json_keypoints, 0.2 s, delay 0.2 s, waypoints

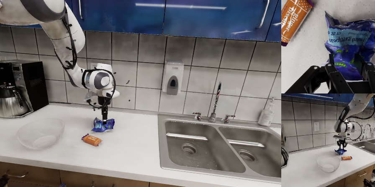R 653 -96 69, -3 0 -100, 93 36 -3, 41. Camera -72 -358 499, 95 7 -31, 9 -99 6
{"arm": {"points": [656.0, -96.4, 188.6, 624.3, -106.8, 69.5, 680.9, -85.0, 67.9]}}

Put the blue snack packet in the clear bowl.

{"arm": {"points": [656.1, -96.1, 171.5, 627.3, -107.6, 51.6, 684.4, -85.6, 51.4]}}
